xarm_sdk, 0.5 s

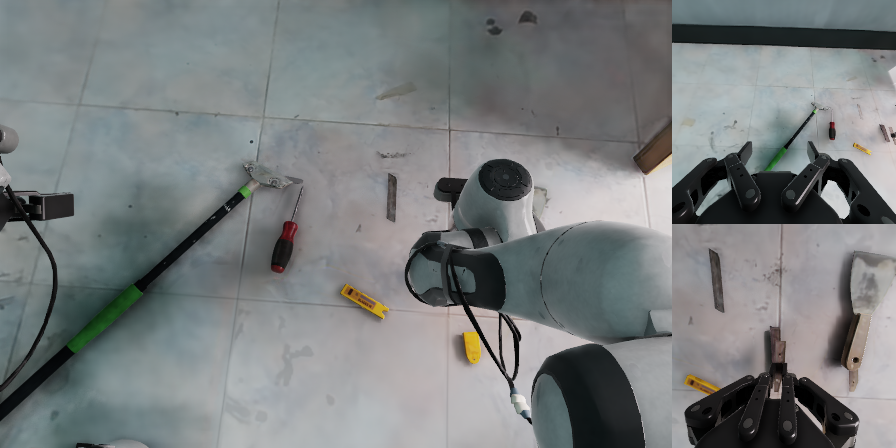R 418 -242 47, -1 0 -100, 0 -100 0, 15. L 349 360 390, 47 -2 -88, 2 -100 3, 89. Camera 75 -49 1090, 36 3 -93, 8 -100 0
right.set_servo_cartesian([417.7, -242.1, 46.7, 179.8, 0.5, 0.0])
right.set_gripper_position(144)
left.set_servo_cartesian([349.1, 359.8, 390.3, 178.0, -28.2, 2.4])
left.set_gripper_position(847)

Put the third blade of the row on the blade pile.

right.set_servo_cartesian([433.5, -230.0, 34.0, 179.8, -0.1, 3.5])
left.set_gripper_position(848)
